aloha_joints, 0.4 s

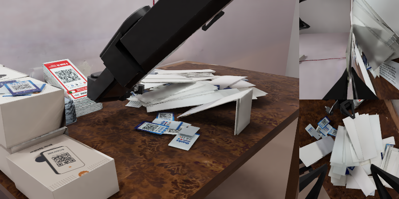R joints -76 39 89 -105 -77 -2 62, 430 -79 263, 17 36 -92, 91 -42 0, 99. L joints 46 -17 -72 21 -28 37 71, 538 104 92, 15 -98 -10, 1 11 -99, 7. Camera -189 734 358, 68 -65 -33, -69 -72 -1
[0.798, -0.289, -1.260, 0.374, -0.487, 0.646, 1.243, 0.07, -1.324, 0.677, 1.548, -1.837, -1.347, -0.031, 1.082, 0.99]

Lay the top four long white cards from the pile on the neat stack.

[0.792, -0.303, -1.253, 0.401, -0.481, 0.631, 1.223, 0.00, -1.324, 0.677, 1.548, -1.837, -1.347, -0.031, 1.082, 1.00]
